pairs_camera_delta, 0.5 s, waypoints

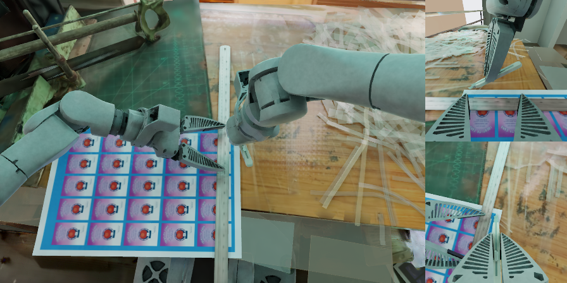R 69 -7 806, -7 20 98, 98 -19 11, 14. L 17 13 827, 87 21 45, -2 92 -39, 103. Camera 802, -4 -39 -92

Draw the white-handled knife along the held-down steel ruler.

R: position x=-1 y=+2 z=+3 rotation rx=-0.3 ry=+0.2 rz=+0.0 grip=-14 | L: position x=+0 y=-2 z=+2 rotation rx=+0.1 ry=+0.0 rz=-0.3 grip=-1
